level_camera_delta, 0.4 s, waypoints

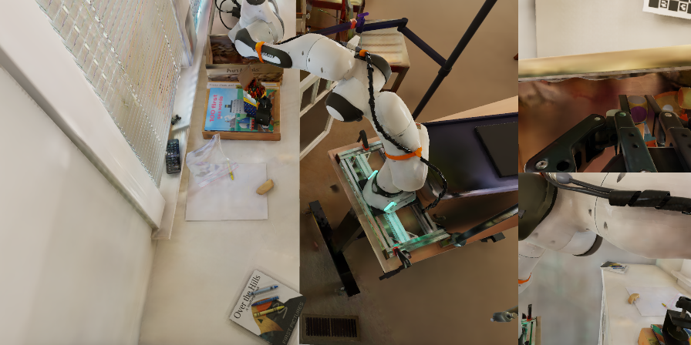R -60 1038 1100, -13 96 25, 99 14 -5, 20. Camera 1080, 0 89 46, 100 0 0

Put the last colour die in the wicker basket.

R500501500500500499511
